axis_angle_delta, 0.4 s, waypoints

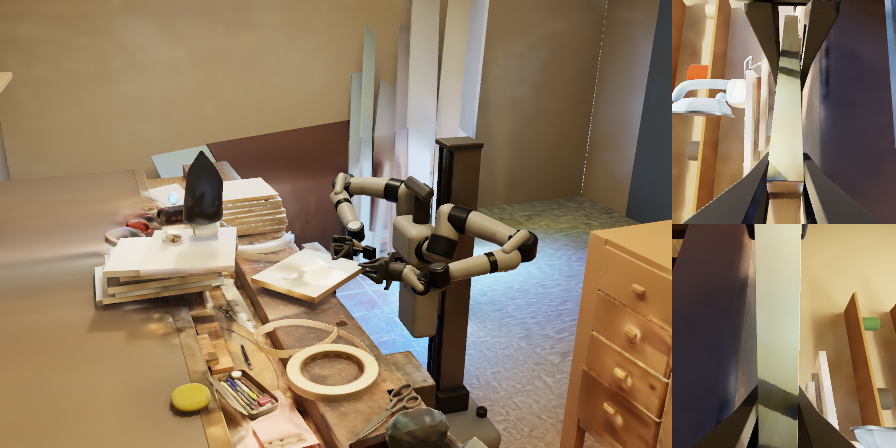R 374 137 101, 54 84 -2, 3 0 100, 19. L 310 212 102, 84 -55 -2, -2 0 -100, 19. Base. Camera 871 1954 913, -25 -91 -34, -96 27 0

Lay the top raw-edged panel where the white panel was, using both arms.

right position: -0.1 1.2 -2.1; rotation: -0.33 -0.08 0.94 0.9; gripper: 0.0
left position: -0.2 1.0 -2.2; rotation: -0.29 0.12 0.95 0.7; gripper: 0.0
